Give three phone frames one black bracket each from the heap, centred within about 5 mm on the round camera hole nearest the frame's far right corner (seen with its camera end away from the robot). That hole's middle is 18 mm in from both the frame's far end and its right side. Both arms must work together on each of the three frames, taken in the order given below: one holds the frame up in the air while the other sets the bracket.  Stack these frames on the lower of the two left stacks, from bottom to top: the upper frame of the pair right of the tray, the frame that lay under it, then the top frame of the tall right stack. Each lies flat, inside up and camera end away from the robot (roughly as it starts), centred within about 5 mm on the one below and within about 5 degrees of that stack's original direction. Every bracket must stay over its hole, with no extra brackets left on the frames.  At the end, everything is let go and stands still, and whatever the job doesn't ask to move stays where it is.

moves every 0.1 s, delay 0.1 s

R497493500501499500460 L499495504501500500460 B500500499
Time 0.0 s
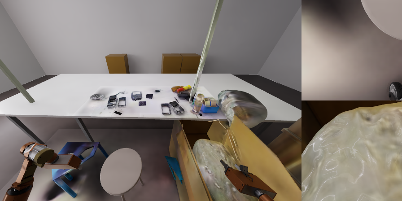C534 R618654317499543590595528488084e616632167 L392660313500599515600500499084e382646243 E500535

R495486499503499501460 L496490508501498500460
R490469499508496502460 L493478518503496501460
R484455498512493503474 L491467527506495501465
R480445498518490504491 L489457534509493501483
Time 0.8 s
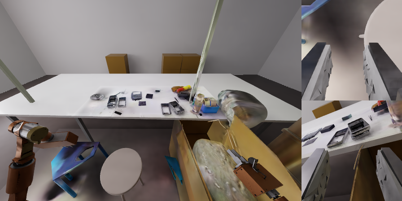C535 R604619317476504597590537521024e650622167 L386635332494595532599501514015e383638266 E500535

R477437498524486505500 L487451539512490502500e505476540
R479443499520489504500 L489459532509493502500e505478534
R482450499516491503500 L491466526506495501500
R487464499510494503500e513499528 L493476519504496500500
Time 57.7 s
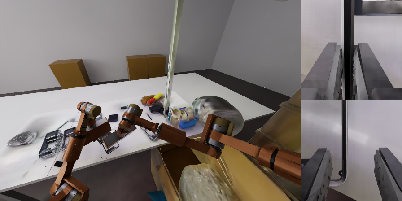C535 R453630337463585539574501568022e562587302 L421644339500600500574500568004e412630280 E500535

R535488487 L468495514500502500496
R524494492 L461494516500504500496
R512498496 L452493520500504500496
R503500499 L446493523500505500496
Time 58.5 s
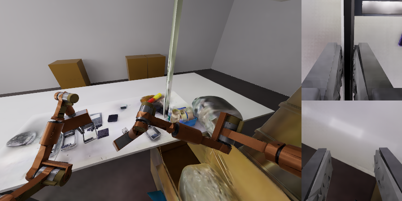C535 R467625332464585539574501568022e573589307 L383639355500600500583500556004e384621291 E500535

L446495522500503500496
L451496520500502500496
L460498517
L467500514
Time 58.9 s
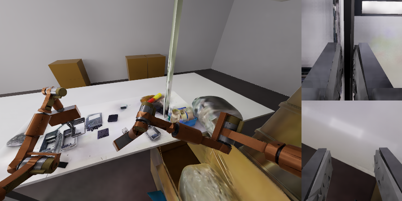C535 R467625332464585539574501568022e573589307 L361637364500600500586500551004e370612295 E500535

L477503509
L485506506
L493507503
L499507500
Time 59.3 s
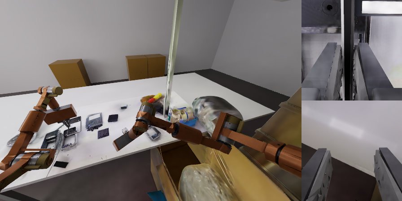C535 R467625332464585539574501568022e573589307 L352639368500600500586500551004e365609296 E500535

L500506500
L500504500
L499502500
hold
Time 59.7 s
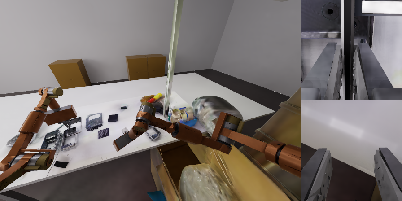C535 R467625332464585539574501568022e573589307 L352641368500600500586500551004e365609295 E500535

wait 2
L499501497
L498501495
L494502491
L491503487
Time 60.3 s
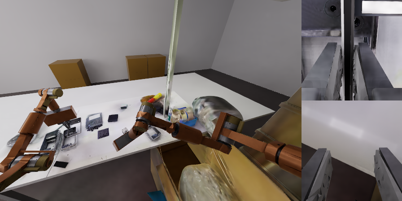C535 R467625332464585539574501568022e573589307 L351642366500600500586500551004e364610294 E500535

L489506481
L486509477
L487512480
L490514483
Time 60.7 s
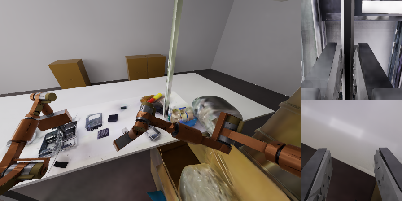C535 R467625332464585539574501568022e573589307 L346645358500600500586500551004e360615288 E500535

L494515489
L496516495
L498513498
L500509499
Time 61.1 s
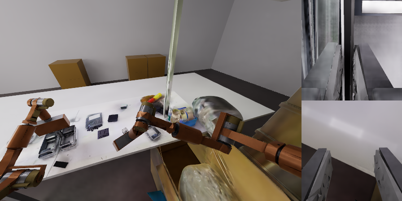C535 R467625332464585539574501568022e573589307 L344651354500600500586500551004e358619283 E500535

L500506499
L500504500
L500502500500499500514
L500501500500499500510
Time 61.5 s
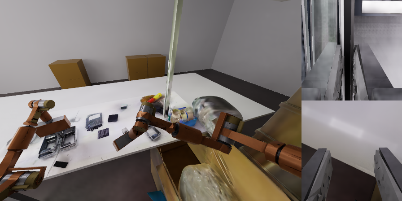C535 R467625332464585539574501568022e573589307 L344653354500600500586500551009e359620282 E500535

hold
hold
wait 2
L500493500
L500486500
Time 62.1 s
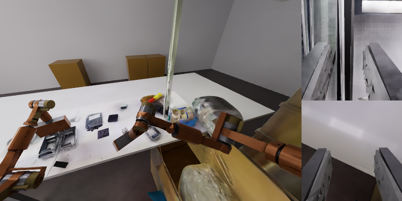C535 R467625332464585539574501568022e573589307 L344653354500600500586500552015e359620282 E500535

L502476505507500504500
L504467509513500508500
L508470512515500509500
L510476515516500510500
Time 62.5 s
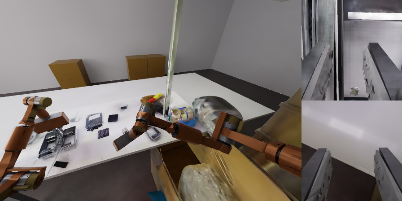C535 R467625332464585539574501568022e573589307 L345642357492599513585500552015e359621282 E500535

L510482514512501508500
L509487511508500505500
L505493506504500502500
L501499501
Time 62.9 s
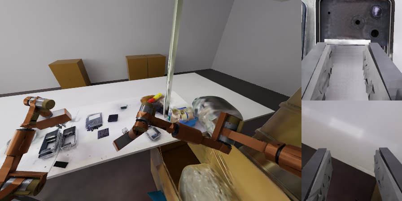C535 R467625332464585539574501568022e573589307 L349635362482594528585500552015e361623280 E500535

hold
hold
hold
hold
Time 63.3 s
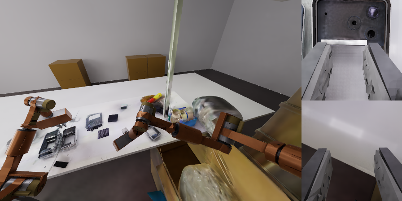C535 R467625332464585539574501568022e573589307 L349634363482594529585500552015e362623280 E500535

hold
hold
hold
hold
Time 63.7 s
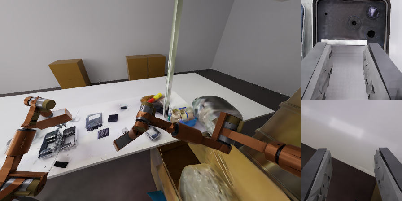C535 R467625332464585539574501568022e573589307 L349634363482594529585500552015e362623280 E500535

hold
hold
hold
hold
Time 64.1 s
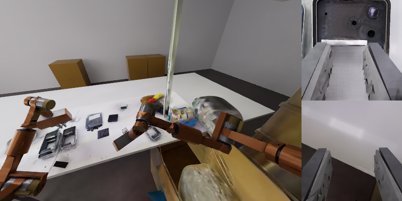C535 R467625332464585539574501568022e573589307 L349634363482594529585500552015e362623280 E500535

done
